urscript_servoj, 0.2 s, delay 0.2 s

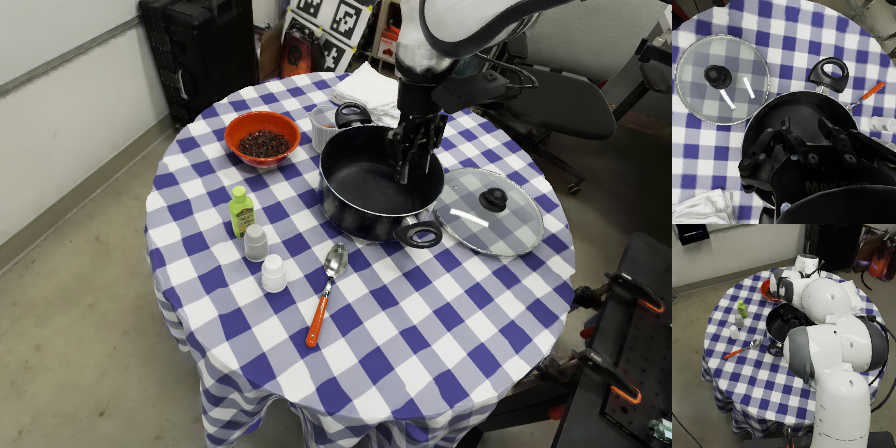R joints -1 36 3 -93 8 111 8, 608 55 133, -31 16 -94, 18 98 11, 50. Camera 456 516 573, 32 -50 -80, -75 -65 11
servoj([-0.0183, 0.6318, 0.0554, -1.6175, 0.1350, 1.9416, 0.1437])
rq_move(104)

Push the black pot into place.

servoj([-0.0158, 0.7052, 0.0610, -1.6641, 0.1366, 2.0702, 0.1333])
rq_move(140)
